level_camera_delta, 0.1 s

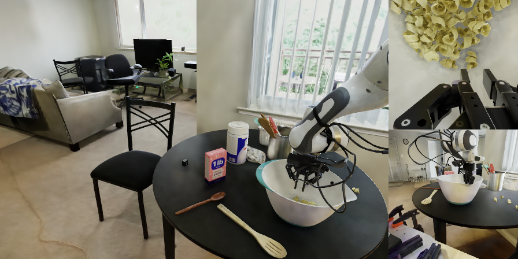R 426 617 786, -1 100 -1, -85 0 53, 24. Camera 701, 0 42 91, 100 0 0

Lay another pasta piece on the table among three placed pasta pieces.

R502501506502501499501
